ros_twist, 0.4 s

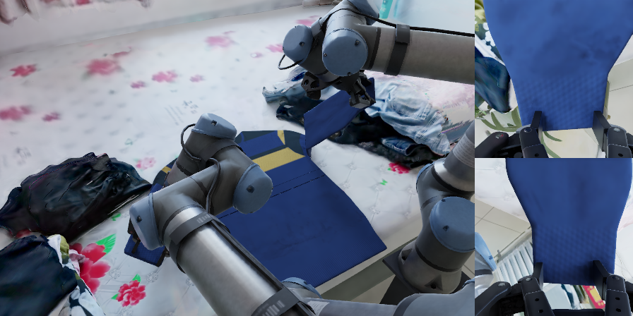R 353 -315 377, -8 -80 -59, 78 -42 47, 51. L 239 363 244, -7 58 -81, -60 -67 -44, 51. Camera -208 392 866, 66 -36 -66, -47 -88 0

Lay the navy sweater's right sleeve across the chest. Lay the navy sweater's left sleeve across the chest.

right_twist: {linear: {x: 0.032, y: 0.044, z: 0.015}, angular: {x: 0.04, y: 0.02, z: 0.09}}
right_gripper: {position: 0.011}
left_twist: {linear: {x: 0.000, y: 0.000, z: 0.000}, angular: {x: 0.00, y: 0.00, z: 0.00}}
left_gripper: {position: 0.011}
